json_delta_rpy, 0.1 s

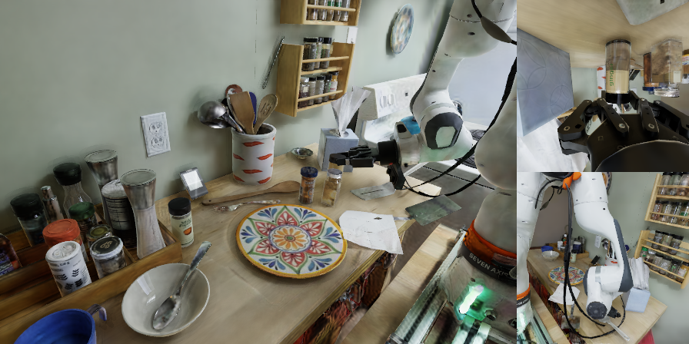R 431 -142 102, 80 52 -28, -53 85 6, 51. Camera 24 616 467, 64 -62 -46, -69 -73 3

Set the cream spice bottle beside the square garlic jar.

{"arm": {"grip": 0.13}}
